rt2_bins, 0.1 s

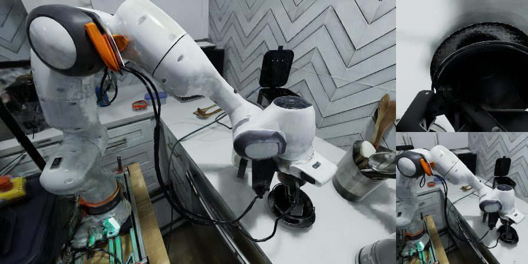R 534 -358 43, 20 -18 -96, 67 74 0, 70. Camera 151 -486 519, 36 73 -57, 89 -46 -2

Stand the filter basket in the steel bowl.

0 128 128 128 128 129 128 0
